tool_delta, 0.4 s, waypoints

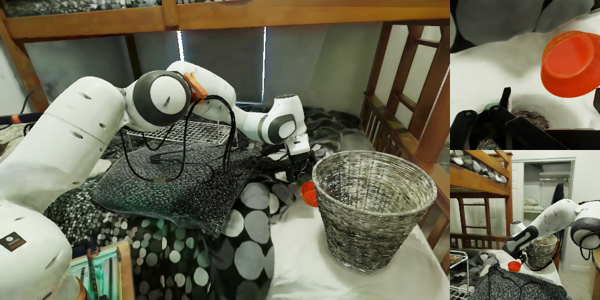R 278 541 706, 27 96 -5, 75 -18 64, 88. Camera 629, -2 48 88, 100 5 0

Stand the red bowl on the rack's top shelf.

R500499501501500501496
